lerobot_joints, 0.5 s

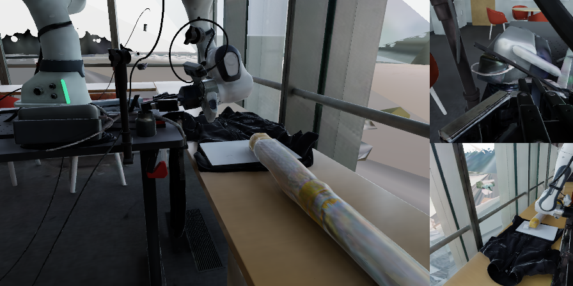R joints -17 50 0 -107 -26 78 -11, 244 -205 190, -98 -15 -12, -16 99 2, 10. Camera 243 -1041 357, 23 92 -32, 97 -24 1
{"j1.pos": -16.7, "j2.pos": 50.3, "j3.pos": 0.0, "j4.pos": -107.1, "j5.pos": -26.2, "j6.pos": 78.4, "j7.pos": -11.1, "grip.pos": 11}

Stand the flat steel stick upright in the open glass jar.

{"j1.pos": -16.7, "j2.pos": 52.1, "j3.pos": -0.3, "j4.pos": -105.2, "j5.pos": -25.7, "j6.pos": 77.1, "j7.pos": -10.3, "grip.pos": 0}
